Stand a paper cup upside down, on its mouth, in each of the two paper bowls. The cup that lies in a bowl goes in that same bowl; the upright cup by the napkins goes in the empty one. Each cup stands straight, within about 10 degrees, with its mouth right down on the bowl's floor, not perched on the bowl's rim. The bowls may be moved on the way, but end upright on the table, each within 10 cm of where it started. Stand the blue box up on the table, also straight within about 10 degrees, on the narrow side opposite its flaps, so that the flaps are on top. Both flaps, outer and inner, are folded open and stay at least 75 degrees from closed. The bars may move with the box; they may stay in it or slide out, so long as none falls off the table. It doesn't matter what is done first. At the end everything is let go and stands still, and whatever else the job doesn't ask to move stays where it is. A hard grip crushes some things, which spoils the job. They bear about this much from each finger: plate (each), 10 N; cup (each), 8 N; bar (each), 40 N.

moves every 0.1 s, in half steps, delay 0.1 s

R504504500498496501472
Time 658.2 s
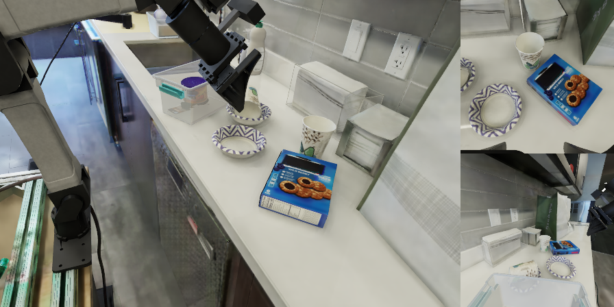C535 R510565391568569526537499407073

R510508502496492502472
R522520504490484503483
R534534505487474505500
R551556507481464510500
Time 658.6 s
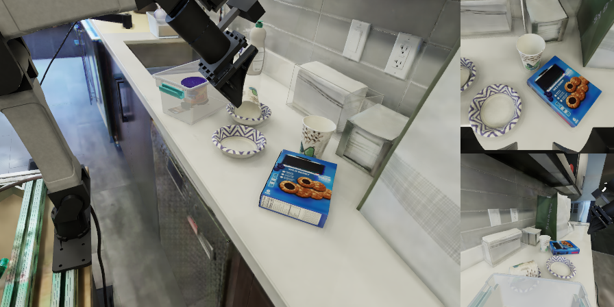C535 R511565391568568528541497409046

R564574509477454512500
R569584511475446513500
R568586509476442510500
R567584507481438508500
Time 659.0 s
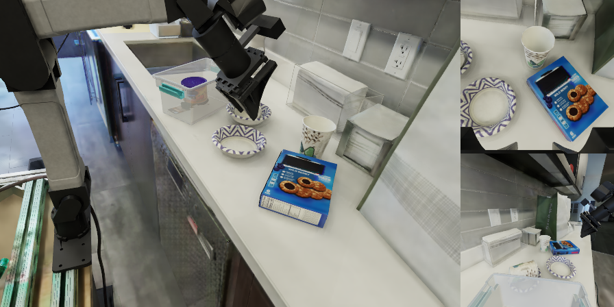C535 R521575391557575533558491419044

R567582507485438506500
R549564508488450504500
R546564510492454502500
R540560508494456501500
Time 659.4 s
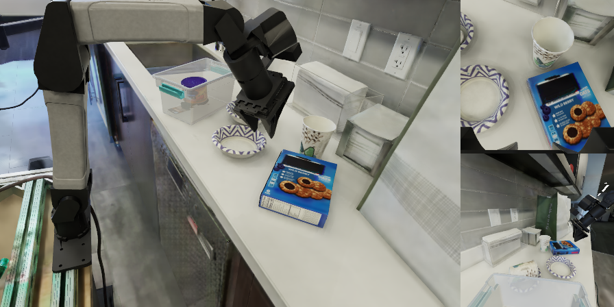C535 R529584391547579540575487435044

R544562506496458502500
R536556504497468504500
R527554504497472504500
R523548506497474504500
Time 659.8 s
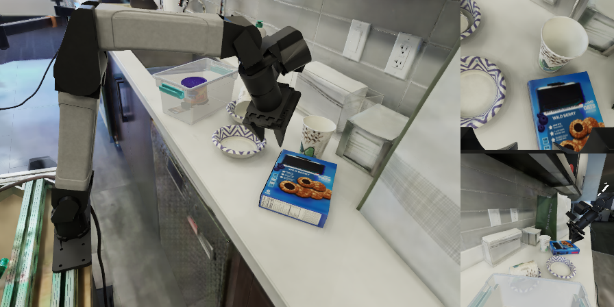C535 R534589391541579545584486448044

R523544506499476503500
R523546501500480504500
R518548500499482507500
R513542500499486507500
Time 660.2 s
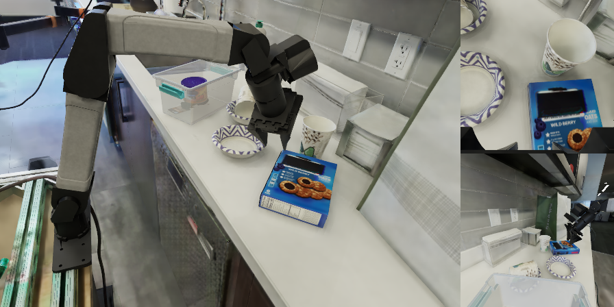C535 R537591391539579548588484455044

R512542501499486507500
R510544502499486507500
R512546501499486507500
R509546500500488509500
